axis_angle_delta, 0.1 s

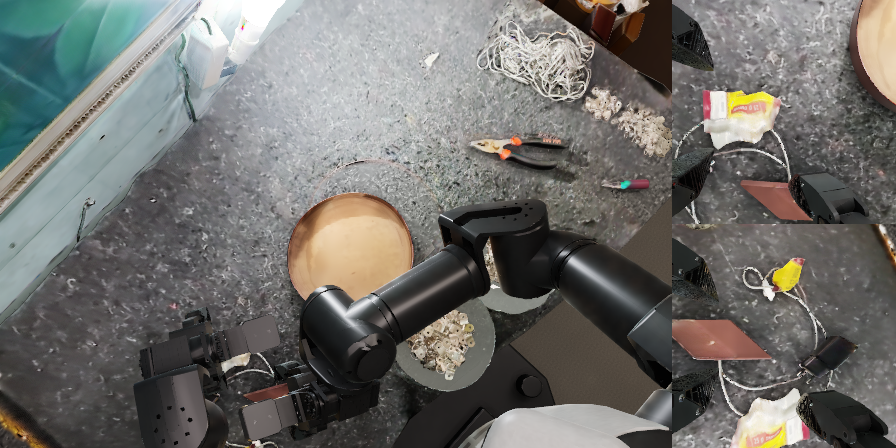R 287 133 38, 20 37 -91, 86 -50 -2, 64. L 432 149 58, 2 -1 -100, -86 51 -2, 77. Camera 303 -12 1103, 12 -13 -98, -73 -69 0

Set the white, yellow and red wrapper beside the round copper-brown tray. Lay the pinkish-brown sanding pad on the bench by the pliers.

right position: 0.3 -0.5 -0.6; rotation: -0.90 -0.37 0.23 1.1; gripper: 6.4
left position: -0.8 -0.1 -3.5; rotation: 0.39 0.71 -0.59 1.6; gripper: 7.7
